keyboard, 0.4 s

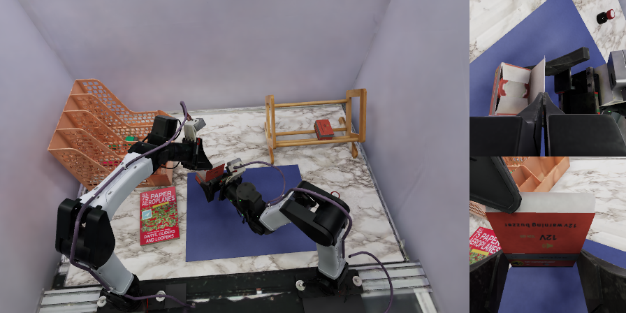R -87 826 467, -63 6 77, 75 27 60, 82. L -98 746 478, 75 57 33, 64 -54 -55, 1. Camera 934, -1 83 56, 100 2 0

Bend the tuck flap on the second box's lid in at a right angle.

R> a1 r1 s1 q1 x12 L> a4 f3 w1 k12 q4 l9 x1
